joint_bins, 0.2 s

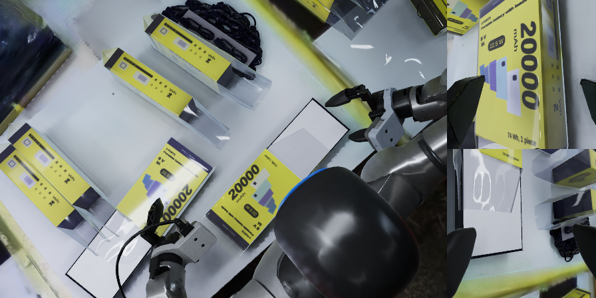R joints -33 -128 92 -24 -15 -44 -31, 126 -208 127, 45 64 -63, 78 7 63, 82. L joints 19 42 -2 -30 28 -4 -35, 204 131 51, 61 -53 -59, -75 -12 -66, 82. Camera 80 114 1017, 16 -14 -98, -66 -75 0

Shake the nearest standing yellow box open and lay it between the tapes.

128 128 128 128 128 128 128 255 155 148 170 116 93 111 119 255
